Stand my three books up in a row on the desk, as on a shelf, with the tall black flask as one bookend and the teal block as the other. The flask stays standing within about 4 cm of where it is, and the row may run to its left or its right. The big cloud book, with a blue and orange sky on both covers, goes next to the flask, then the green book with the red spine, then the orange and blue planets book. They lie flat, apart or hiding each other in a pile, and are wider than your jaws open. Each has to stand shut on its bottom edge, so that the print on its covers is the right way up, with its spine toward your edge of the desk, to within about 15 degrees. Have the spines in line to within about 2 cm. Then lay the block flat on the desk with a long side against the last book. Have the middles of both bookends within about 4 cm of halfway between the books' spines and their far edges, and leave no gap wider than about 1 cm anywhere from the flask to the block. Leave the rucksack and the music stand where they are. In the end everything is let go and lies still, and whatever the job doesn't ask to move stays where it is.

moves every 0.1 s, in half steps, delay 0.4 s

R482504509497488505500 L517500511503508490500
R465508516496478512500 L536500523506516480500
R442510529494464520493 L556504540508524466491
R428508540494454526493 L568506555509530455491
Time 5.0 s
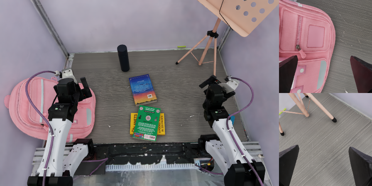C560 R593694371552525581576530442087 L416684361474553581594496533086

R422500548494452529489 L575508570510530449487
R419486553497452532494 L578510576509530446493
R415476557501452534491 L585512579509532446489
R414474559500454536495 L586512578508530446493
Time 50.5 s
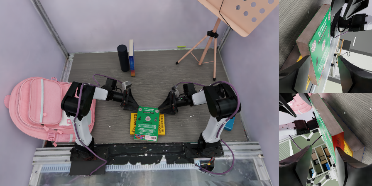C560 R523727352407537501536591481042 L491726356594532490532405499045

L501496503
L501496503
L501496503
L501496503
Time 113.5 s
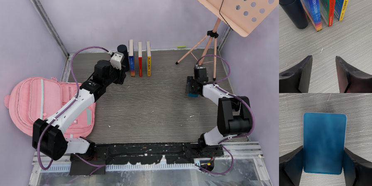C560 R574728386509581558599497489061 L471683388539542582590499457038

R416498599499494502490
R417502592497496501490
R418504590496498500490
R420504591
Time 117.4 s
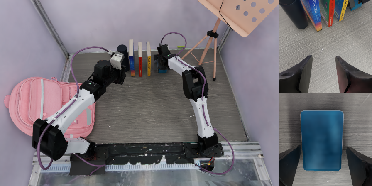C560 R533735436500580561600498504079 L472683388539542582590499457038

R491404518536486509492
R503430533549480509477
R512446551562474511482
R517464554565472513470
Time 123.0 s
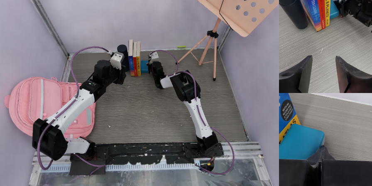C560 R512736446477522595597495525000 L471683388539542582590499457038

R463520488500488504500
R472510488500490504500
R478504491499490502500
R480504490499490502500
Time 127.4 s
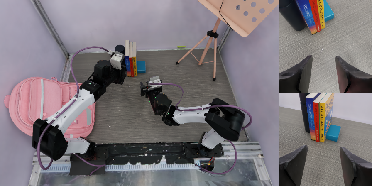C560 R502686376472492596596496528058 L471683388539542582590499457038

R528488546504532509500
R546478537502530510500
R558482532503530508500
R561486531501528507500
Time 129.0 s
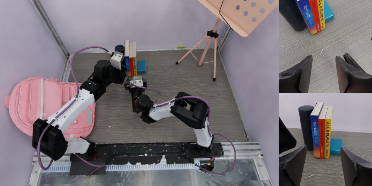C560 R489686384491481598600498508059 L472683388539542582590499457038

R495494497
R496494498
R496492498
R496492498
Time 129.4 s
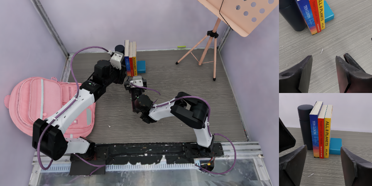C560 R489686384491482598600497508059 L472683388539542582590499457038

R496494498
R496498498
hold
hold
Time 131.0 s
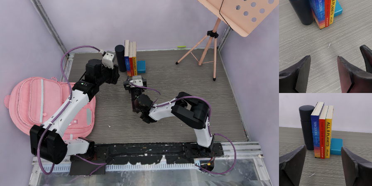C560 R488685384490482598600498509064 L460681387536544583592497462051

L490500488
L500502491
L501500494
L501500494
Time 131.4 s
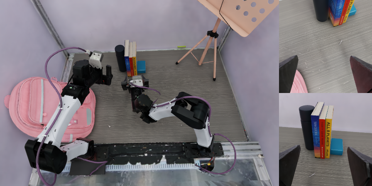C560 R488685384490482598600498509083 L448677384527542587596498471085

L503500495
L503498495
L503498495
L502498496
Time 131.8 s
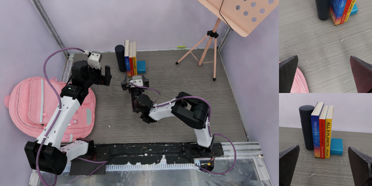C560 R488685384490482598600498509085 L447677384526543586596498472085

hold
hold
hold
hold
hold
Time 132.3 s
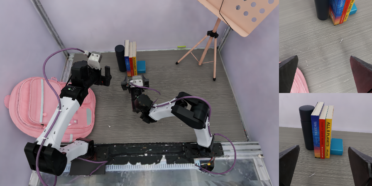C560 R488685384490482598600498509085 L448677383527542586596498471085

hold
hold
hold
hold
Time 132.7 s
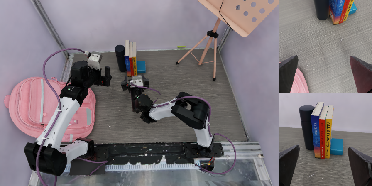C560 R488685384490481598600498509085 L448677383528542586595498470085

hold
hold
hold
hold
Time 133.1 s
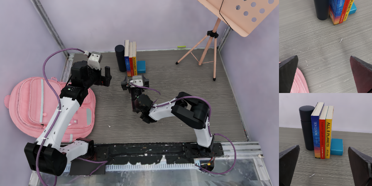C560 R488685384490481598600498509085 L448677383528542586595498470085

hold
hold
hold
hold
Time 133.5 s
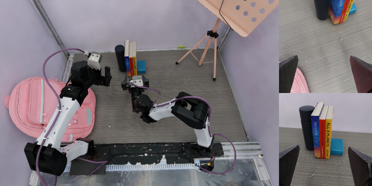C560 R488685384490481598600498509085 L448677383528542586595498470085

done
